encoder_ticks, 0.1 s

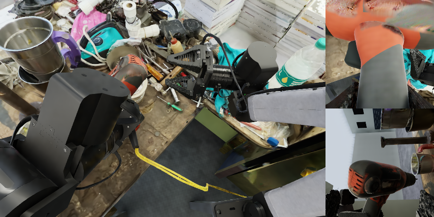R joints 3 100 37 65 -73 95, 343 -49 264, 24 97 0, -5 1 -100, 84. L joints -43 58 55 -45 -12 -75, 236 60 288, 62 -30 -72, 38 -69 61, 43. Camera 73 25 633, 43 -10 -90, -14 -99 4
2083,3182,2465,2790,1215,3129,84,1560,2705,2673,1538,1916,1190,43

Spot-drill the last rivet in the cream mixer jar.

2083,3182,2465,2790,1215,3129,84,1473,2777,2710,1411,1664,1080,0
